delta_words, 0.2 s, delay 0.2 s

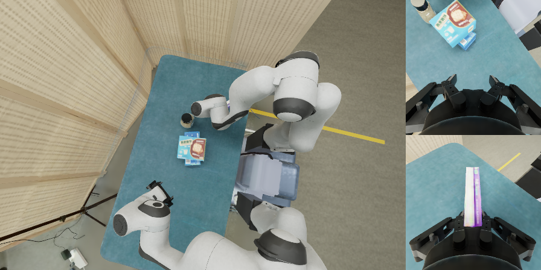R 105 1054 372, 44 85 29, 56 -1 -83, 36. L -192 882 -121, 23 95 19, 65 -1 -76, 83. Camera 1092, 0 98 19, 100 0 0

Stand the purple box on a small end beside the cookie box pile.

R left 3 up 23 tipleft 1 close 36 L left 1 tipaway 0 open 1
